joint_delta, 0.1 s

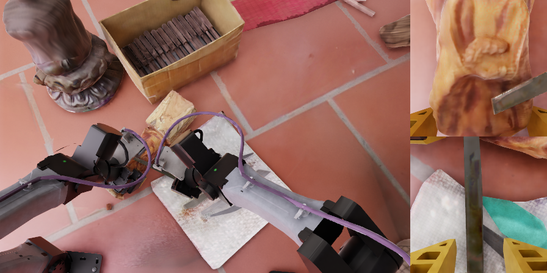R joints 50 103 61 -22 -10 -19, 234 31 42, 14 44 -89, 95 -30 0, 35. L joints -25 78 35 -23 4 9, 250 172 30, 34 -23 -91, -57 -82 0, 67. Camera 49 -37 793, 37 2 -93, 9 -100 1

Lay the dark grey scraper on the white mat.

R503508489531491496501 L500500500500500500459
